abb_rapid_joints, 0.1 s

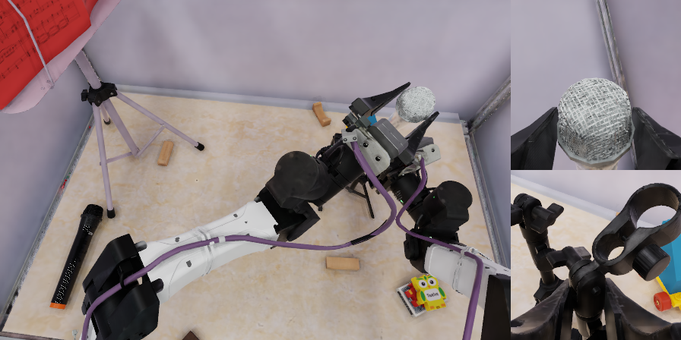R joints 0 103 46 60 -33 0, 485 -211 176, 83 55 3, 55 -84 0, 21. L joints -52 123 105 53 2 16, 402 -190 443, 49 -66 57, -67 -70 -23, 51. Camera 69 0 797, 49 5 -87, 11 -99 0
T_ROB_R: MoveAbsJ [0.2,103.4,45.9,60.2,-33.1,0.3], vmax, fine, tool0;
T_ROB_R: g_MoveTo 20.7;
T_ROB_L: MoveAbsJ [-51.7,122.7,105.5,52.6,1.9,16.0], vmax, fine, tool0;
T_ROB_L: g_MoveTo 50.7;

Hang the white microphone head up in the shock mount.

T_ROB_R: MoveAbsJ [0.2,103.3,46.0,59.0,-33.8,-0.2], vmax, fine, tool0;
T_ROB_R: g_MoveTo 2.6;
T_ROB_L: MoveAbsJ [-51.7,122.9,105.5,52.6,2.0,16.0], vmax, fine, tool0;
T_ROB_L: g_MoveTo 32.7;
